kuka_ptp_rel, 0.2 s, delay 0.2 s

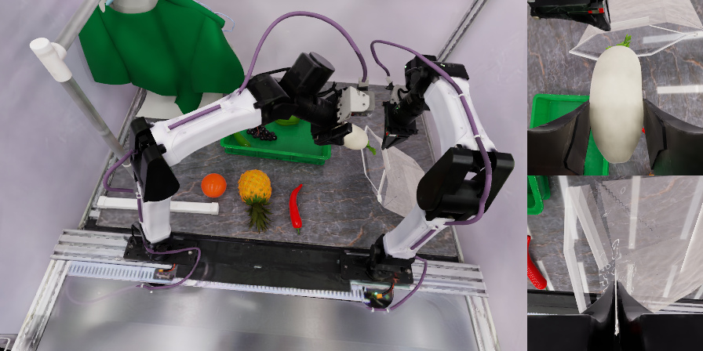R joints -3 98 95 -77 -4 -2, 313 -304 194, 18 7 -98, 2 -100 -7, 1. L joints -55 108 110 -36 22 30, 259 -150 298, 13 -85 -51, -98 -1 -22, 49. Camera -184 13 837, 49 2 -87, 8 -100 2

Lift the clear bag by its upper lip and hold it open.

R: GRIP(0.0)
L: PTP_REL {A1 -0.89, A2 1.50, A3 -0.84, A4 2.60, A5 -1.06, A6 -0.99}
L: GRIP(6.2)
